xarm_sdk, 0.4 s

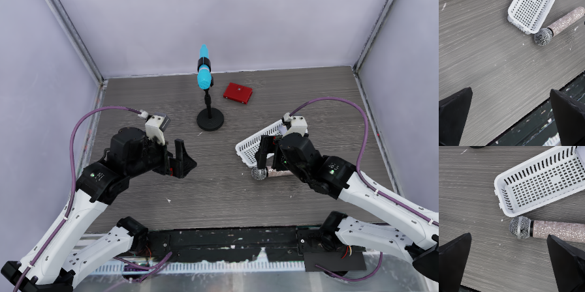R 219 -125 191, 78 31 -55, 19 -94 -27, 85. L 186 140 244, 61 -59 -53, -47 -81 35, 90. Camera -196 -2 953, 51 4 -86, -1 -100 -5
right.set_servo_cartesian([219.0, -124.5, 191.1, -153.8, -52.2, -10.2])
right.set_gripper_position(803)
left.set_servo_cartesian([185.8, 140.0, 243.9, 146.6, -50.6, -3.5])
left.set_gripper_position(850)

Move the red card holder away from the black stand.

right.set_servo_cartesian([285.8, -116.0, 175.0, -156.6, -55.0, -10.8])
right.set_gripper_position(650)
